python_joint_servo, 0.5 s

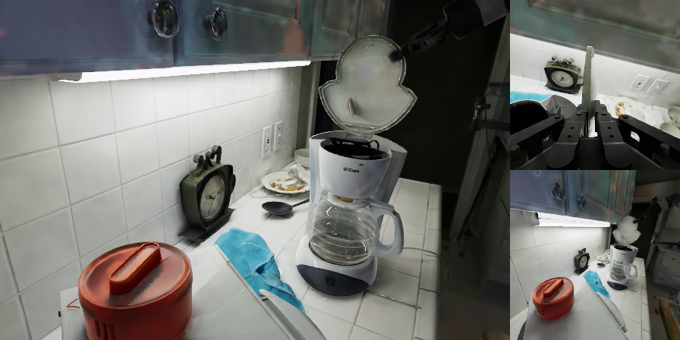R joints -249 -104 102 -114 -39 -70, 462 -296 495, 82 3 -56, 15 -97 17, 6. Camera 366 556 498, 44 -83 -35, -88 -48 3
arm.servo_j([-4.346, -1.821, 1.788, -1.983, -0.679, -1.226])
arm.gripper.move(0.006)

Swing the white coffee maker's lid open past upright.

arm.servo_j([-4.341, -1.799, 1.770, -1.957, -0.683, -1.209])
arm.gripper.move(0.020)
